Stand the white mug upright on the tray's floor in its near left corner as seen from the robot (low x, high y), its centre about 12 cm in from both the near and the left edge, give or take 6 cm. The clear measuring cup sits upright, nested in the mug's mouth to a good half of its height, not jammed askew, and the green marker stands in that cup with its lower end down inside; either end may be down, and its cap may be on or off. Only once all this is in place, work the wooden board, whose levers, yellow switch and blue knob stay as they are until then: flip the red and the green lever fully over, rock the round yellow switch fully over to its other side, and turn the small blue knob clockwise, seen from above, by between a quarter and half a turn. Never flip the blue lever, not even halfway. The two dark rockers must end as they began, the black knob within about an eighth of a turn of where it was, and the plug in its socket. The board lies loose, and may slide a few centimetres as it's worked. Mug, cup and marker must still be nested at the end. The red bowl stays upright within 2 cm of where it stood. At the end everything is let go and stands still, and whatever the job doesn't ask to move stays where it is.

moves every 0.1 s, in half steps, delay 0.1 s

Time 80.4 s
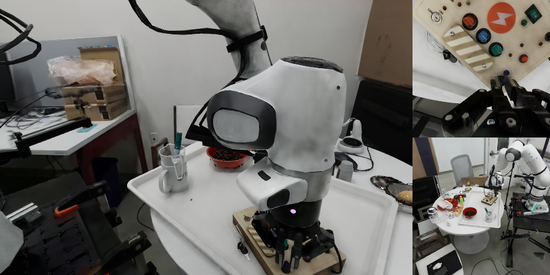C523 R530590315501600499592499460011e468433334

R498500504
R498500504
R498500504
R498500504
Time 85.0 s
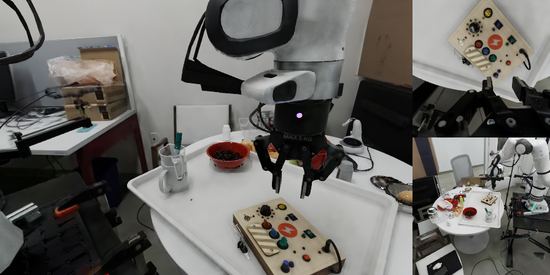C523 R532559326499600500591501458034e448414332

R506500501
R504500502
hold
hold
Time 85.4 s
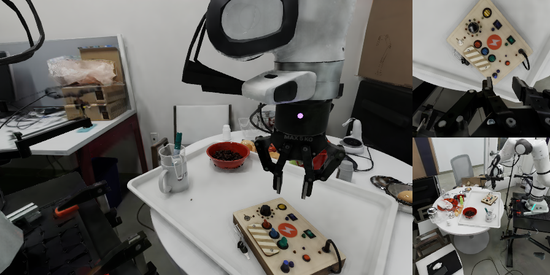C523 R533559326500600500591500459034e448414332

hold
hold
hold
hold
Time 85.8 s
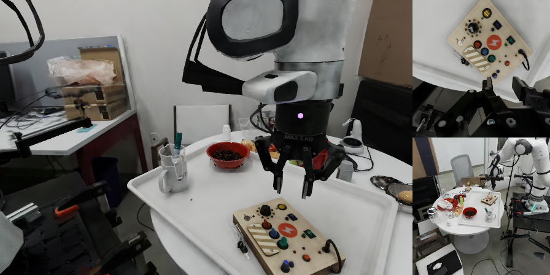C523 R533559326500600500591500459034e448414332

hold
hold
hold
hold
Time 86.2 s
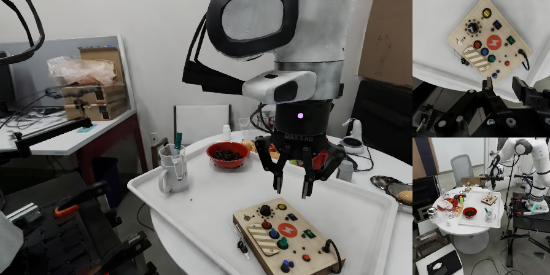C523 R533559326500600500591500459034e448414332

hold
hold
hold
hold
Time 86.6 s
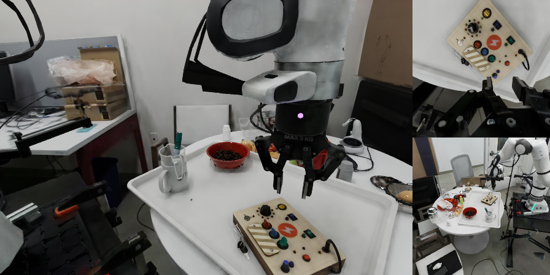C523 R533559326500600500591500459034e448414332

done
